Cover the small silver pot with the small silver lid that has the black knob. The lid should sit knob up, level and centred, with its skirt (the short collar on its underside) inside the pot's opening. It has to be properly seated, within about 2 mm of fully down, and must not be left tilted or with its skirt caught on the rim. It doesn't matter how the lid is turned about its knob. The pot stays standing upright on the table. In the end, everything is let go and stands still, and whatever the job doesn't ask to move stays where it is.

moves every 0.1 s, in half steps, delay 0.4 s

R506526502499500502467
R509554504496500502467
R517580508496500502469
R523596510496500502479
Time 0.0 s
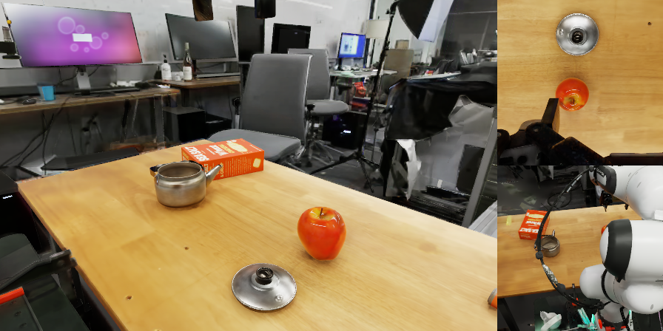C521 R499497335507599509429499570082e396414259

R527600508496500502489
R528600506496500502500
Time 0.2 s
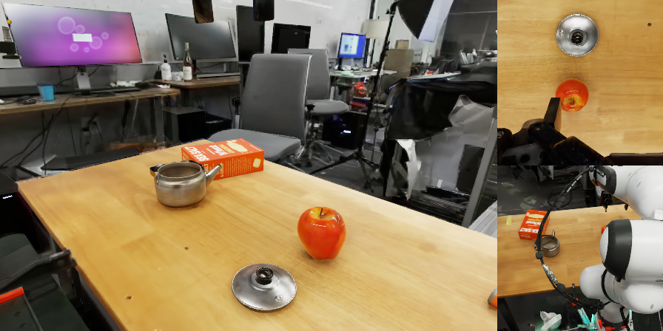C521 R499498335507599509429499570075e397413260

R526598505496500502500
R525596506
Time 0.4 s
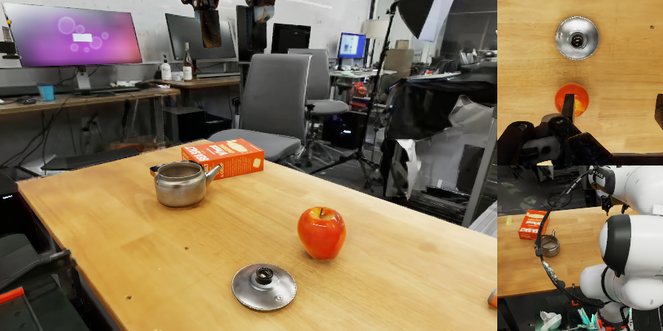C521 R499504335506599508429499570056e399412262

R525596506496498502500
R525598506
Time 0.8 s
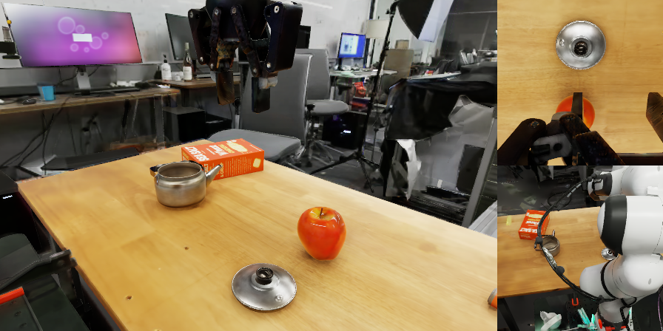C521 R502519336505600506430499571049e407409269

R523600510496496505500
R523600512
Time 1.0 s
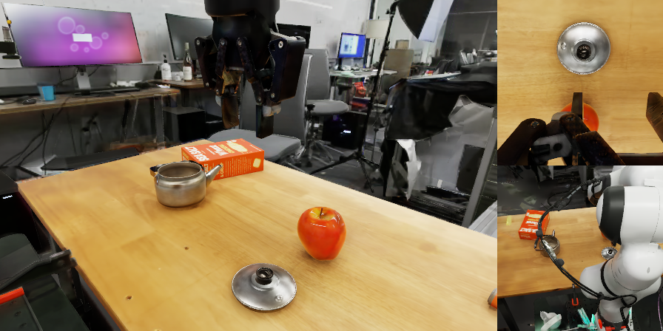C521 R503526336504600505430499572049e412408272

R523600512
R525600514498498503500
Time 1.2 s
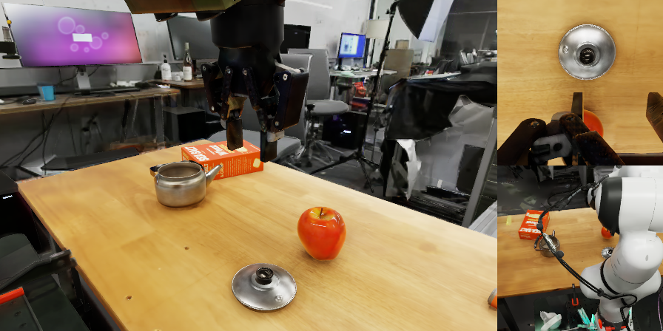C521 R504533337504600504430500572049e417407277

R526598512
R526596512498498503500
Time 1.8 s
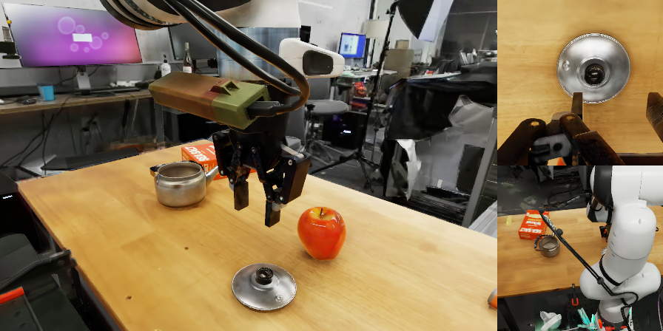C521 R506554338501600501430500572049e434409292

R515538514
R513530512
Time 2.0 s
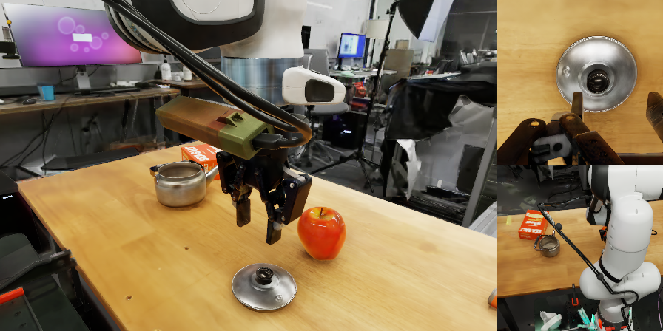C521 R507561338500600501430500572049e439410297

R512524511
R511522508
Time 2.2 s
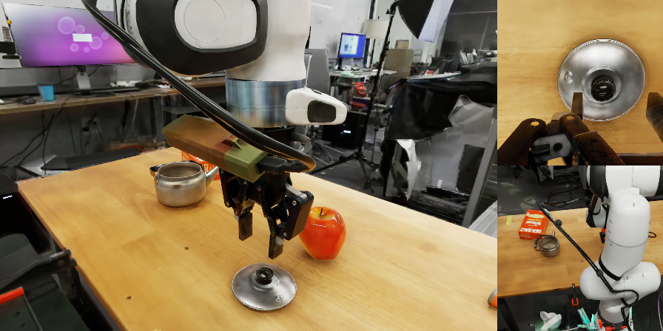C521 R508566337500600500430500571049e443412301

R511522508
R511522508
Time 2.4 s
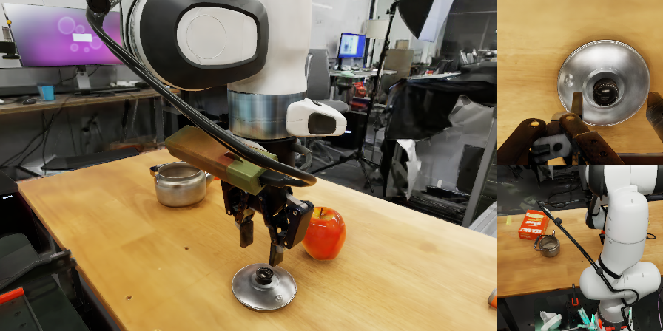C521 R508569338500600500430500571049e445414303

R512522507
R511516506
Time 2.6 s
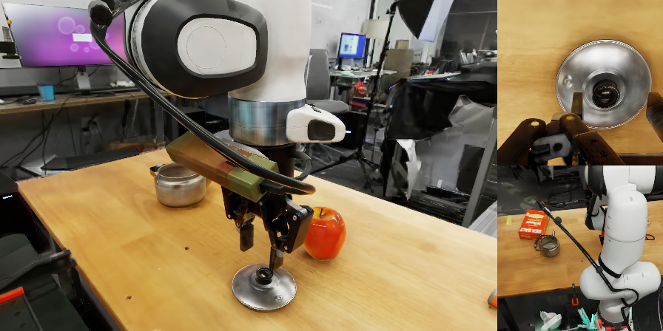C521 R508570338500600500430500571049e447415305

R512510504
R512504504
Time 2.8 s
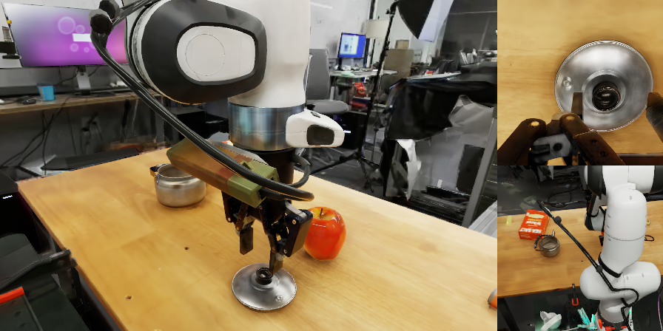C521 R508572338500600500430500571049e448415306

R512500504
R511500506
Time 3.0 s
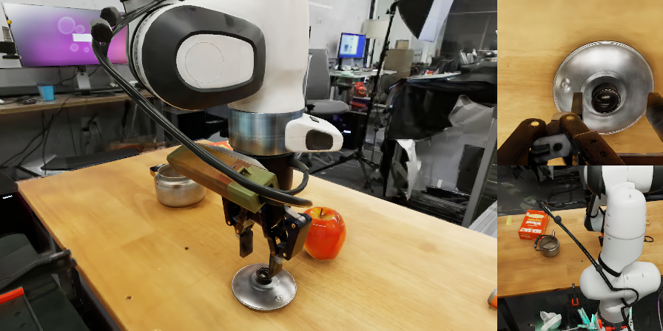C521 R508573338500600500430500571049e449416307

R511500506
R509500504
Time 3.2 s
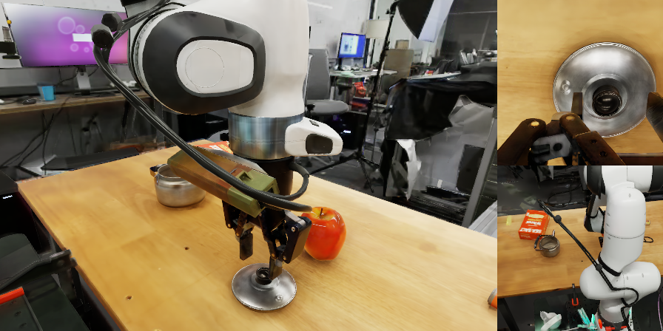C521 R508574338500600499430500571049e449416307

R506500502
hold
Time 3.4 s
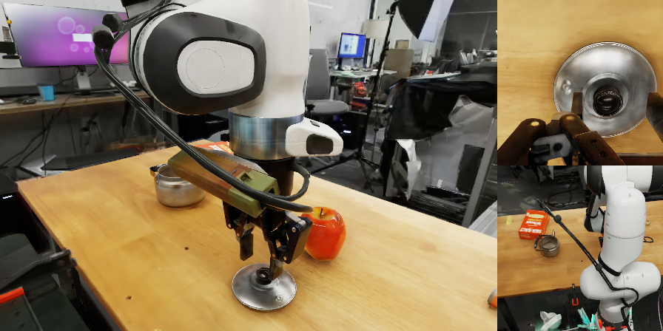C521 R508574338500600500430500571049e449417307

hold
hold
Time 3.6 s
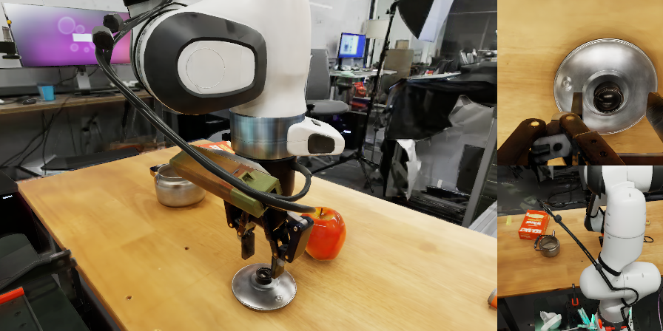C521 R509574339500600500429500571049e450417307

hold
R502510501
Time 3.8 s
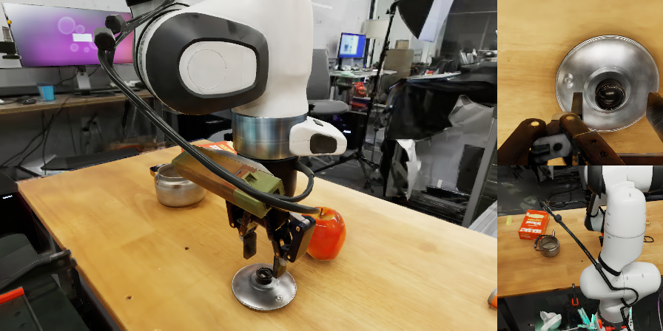C521 R509574339500600501429500570049e450417307

R503518502
R502526501
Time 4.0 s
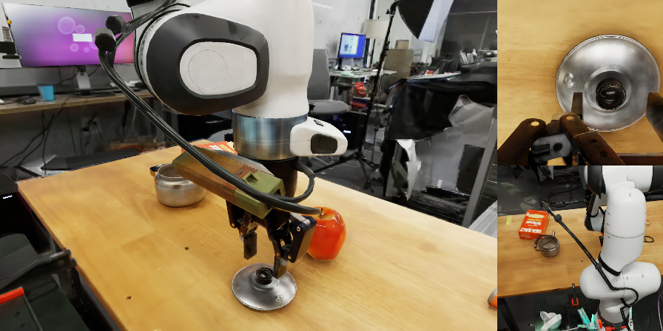C521 R509574339500600501429500570049e450417308

R503528500
R503526500
R503520500
R503514500
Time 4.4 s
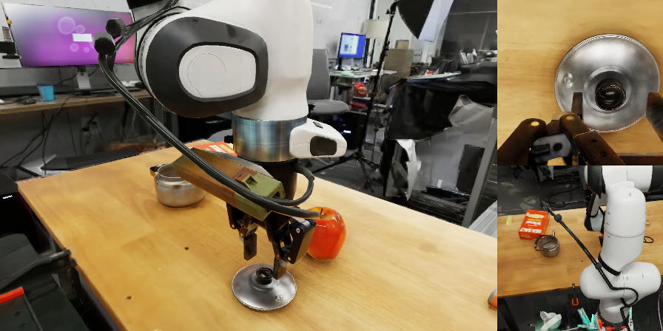C521 R509575339500600501429499570049e451417308

R502508501
R502504501
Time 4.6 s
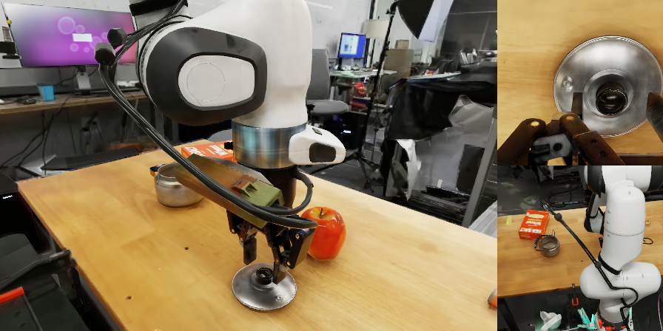C521 R509577339500600501429500570049e452418309

hold
R502500501499500502460
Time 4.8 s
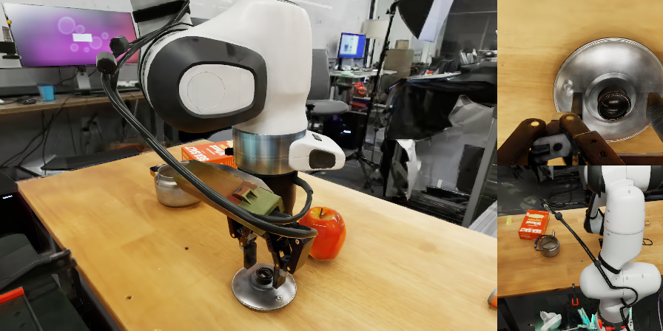C521 R509579339500600501429500570049e454419310

R500500500499500502460
R500500500499500502460
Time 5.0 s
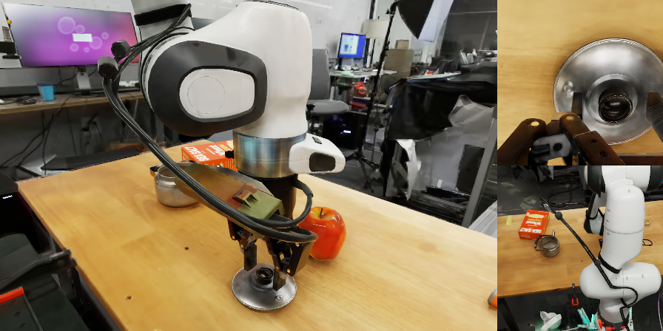C521 R509579339500600501429500570049e454420311

R498500499499500502463
R498500496499500502473
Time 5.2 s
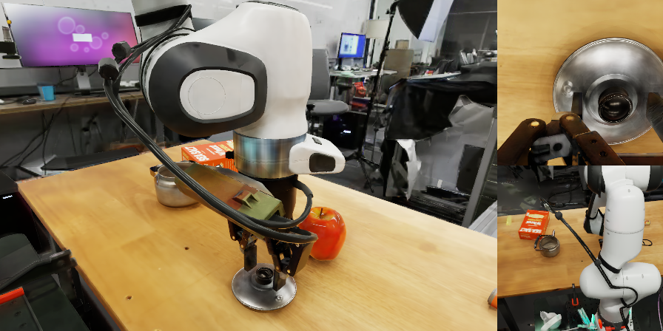C521 R509580339500600501429500570048e454420311

R496500495499500502475
R496500495499500502475
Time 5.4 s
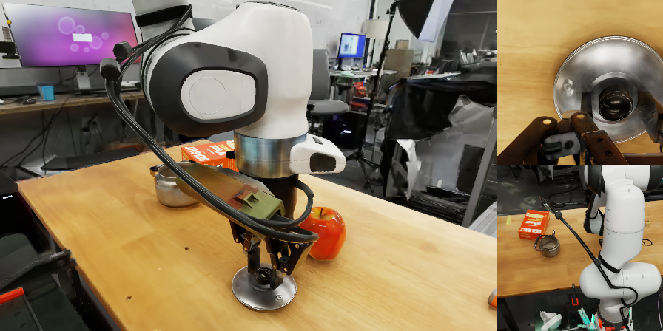C521 R510580339500600501429500570032e454420311

R496500495499500502475
R496500495
